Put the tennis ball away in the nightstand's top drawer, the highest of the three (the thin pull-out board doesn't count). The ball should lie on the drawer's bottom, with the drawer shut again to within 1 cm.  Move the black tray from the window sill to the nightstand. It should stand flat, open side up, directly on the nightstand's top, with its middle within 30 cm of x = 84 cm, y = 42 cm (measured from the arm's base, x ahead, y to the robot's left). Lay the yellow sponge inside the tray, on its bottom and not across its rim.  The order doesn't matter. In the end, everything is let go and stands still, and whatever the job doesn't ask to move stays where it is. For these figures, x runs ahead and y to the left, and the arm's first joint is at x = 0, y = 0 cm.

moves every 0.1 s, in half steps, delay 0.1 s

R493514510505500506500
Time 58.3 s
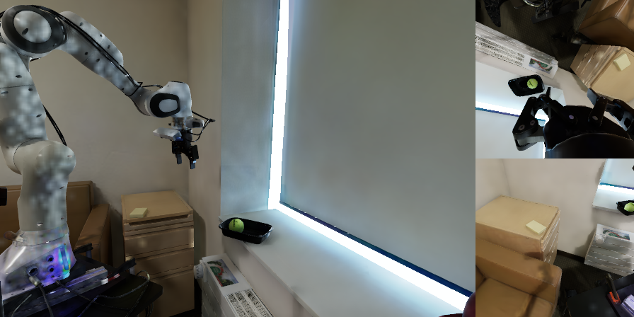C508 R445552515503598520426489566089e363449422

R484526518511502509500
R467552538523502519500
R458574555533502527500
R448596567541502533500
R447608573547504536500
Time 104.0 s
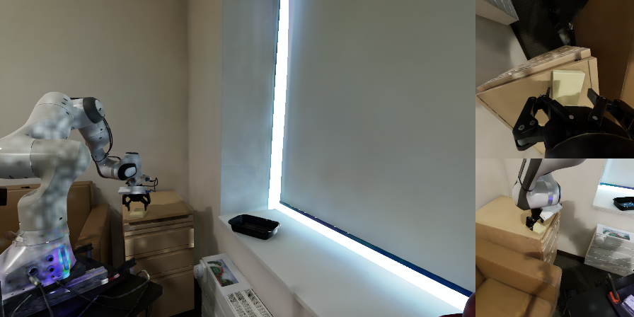C508 R357632599499599515401501489090e340497497

R502526526
R500520524
R502516523
R502516523
R500516521
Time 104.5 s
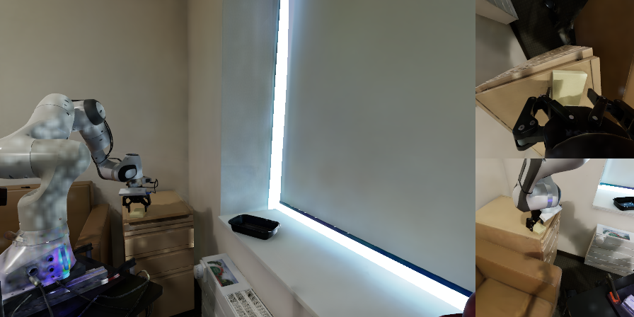C508 R357633599499599516401501489090e340499498

R501516518
R501514513
R500508508
R500502506
hold
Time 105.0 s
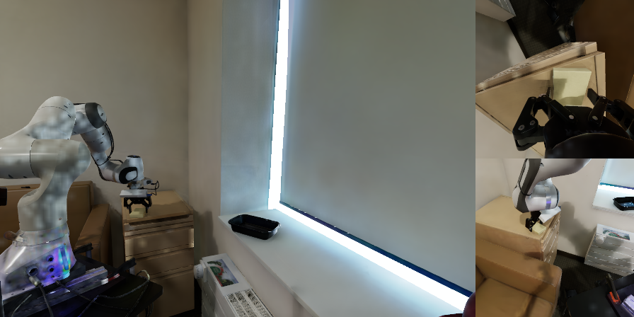C508 R357636602498599517400500490090e340502500

R499494499
R500496497
R500496494
R500496494
R500496494
R500496494
R500496494
R500496494
R500496494500500500460
R500496494500500500460
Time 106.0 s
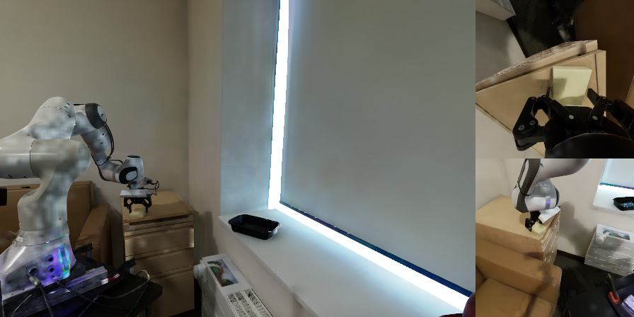C508 R357636603498598517401500490088e340502500

R500496494500500500460
R500496494500500500460
R500496497500500500460
R500498497500500500460
R499500499500500500460
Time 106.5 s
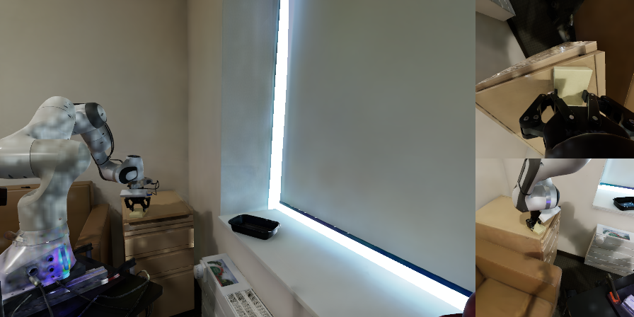C508 R357635602498599517400500490060e341502500

R499500499500500500460
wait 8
R500480500
R501460501
R516424488
R532394476
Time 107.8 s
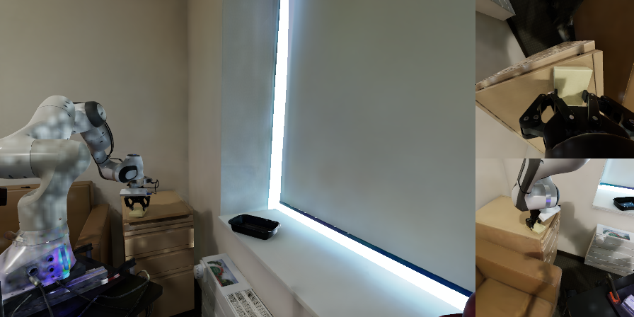C508 R357633603498598518400500490060e341499498

R572394442
R601406412
R627428387493498501490
R636442376493498501490
R638450376
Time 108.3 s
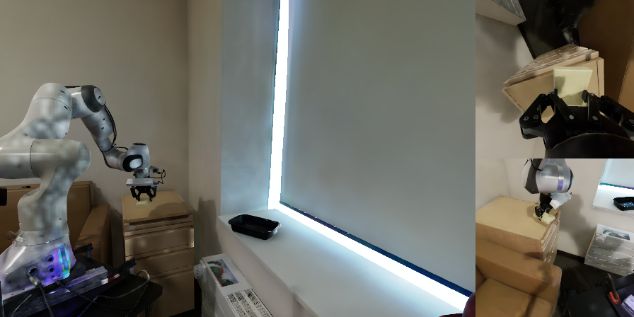C508 R372617594499598519400501490060e345485492

R635450381e576418441
R632450387e578424440
R632448390
R632446392
R632446395
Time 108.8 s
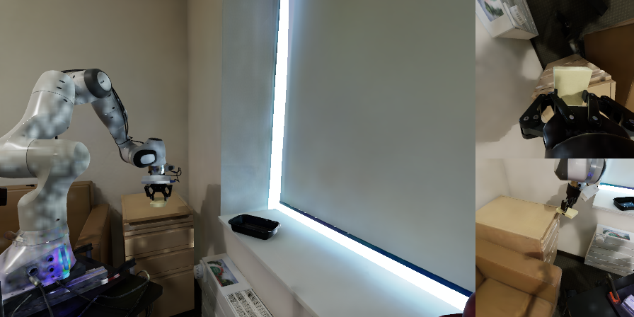C508 R399610573498598517400500491060e358472483

R636450400
R642454403
R646460407
R650464412
R654470419496484501490
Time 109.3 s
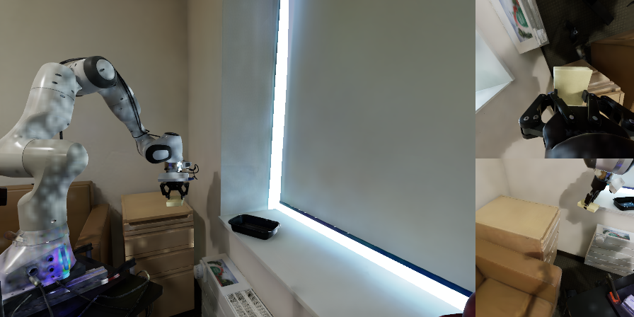C508 R426602555499598519400501491060e369465474

R656474425496468501490
R663478435496456501490e584516491
R671482444496450501490e592528500
R678490454497448500490
R684502461496446501490
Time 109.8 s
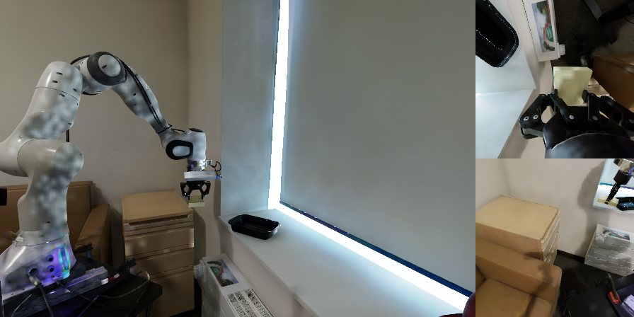C508 R454597539495598519404501471060e381465469

R687514467494446500490
R690522470493446498490
R694528472492446500490
R694530472492446500490
R688528471492448500490
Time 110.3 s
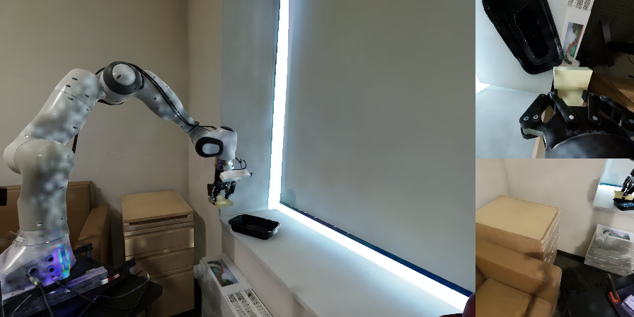C508 R484595530490598517419502442060e398474470

R680528471492450500490
R657528476492458500490
R640526481493462501490
R610526486493470501490
R588524490492476500490
